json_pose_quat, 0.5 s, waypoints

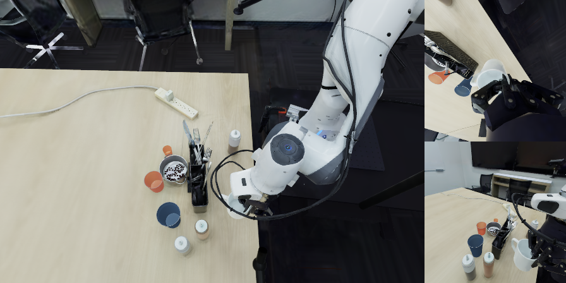R 299 448 223, 9 13 -99, -83 56 0, 9. Camera 390 642 982, 6 -49 -87, -99 -12 0
{"arm": {"position": [0.299, 0.448, 0.223], "rotation": [0.072, -0.466, 0.881, 0.038], "gripper": 0.009}}

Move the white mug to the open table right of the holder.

{"arm": {"position": [0.316, 0.256, 0.285], "rotation": [0.076, -0.462, 0.883, 0.038], "gripper": 0.000}}
